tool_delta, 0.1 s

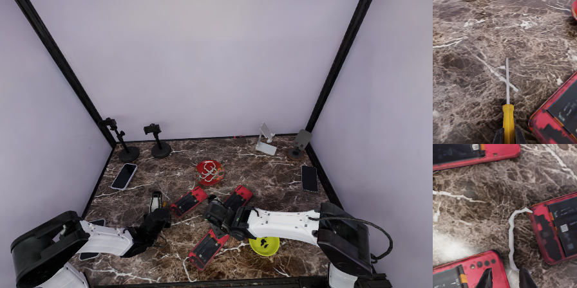R -12 772 295, -26 87 42, 86 1 50, 25. L -261 805 364, -1 56 83, 100 -1 1, 11. Camera 826, -2 73 68, 100 3 0

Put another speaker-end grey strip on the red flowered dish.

R503509491496502503501 L488492499502500501489
